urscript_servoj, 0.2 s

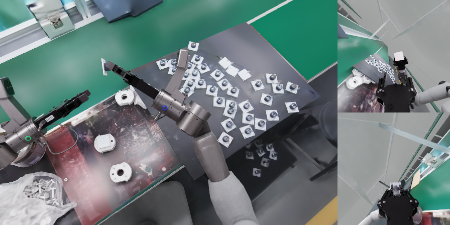R joints 0 16 -6 -108 86 31 16, 473 -61 309, 62 72 32, 50 -4 -87, 19. L joints -61 60 93 -102 -116 -4 -39, 433 33 255, 33 -93 15, -64 -11 76, 59. Camera 126 -125 785, 37 -10 -93, -23 -97 1
servoj([-0.0073, 0.2800, -0.1093, -1.8915, 1.4987, 0.5413, 0.2876]) # right
rq_move(185) # right
servoj([-1.0647, 1.0423, 1.6273, -1.7842, -2.0163, -0.0631, -0.6767]) # left
rq_move(42) # left

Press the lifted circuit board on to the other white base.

servoj([-0.0018, 0.2571, -0.1208, -1.8906, 1.4772, 0.5406, 0.2786]) # right
rq_move(255) # right
servoj([-1.0340, 1.0194, 1.5914, -1.7904, -2.1466, -0.1051, -0.6722]) # left
rq_move(43) # left
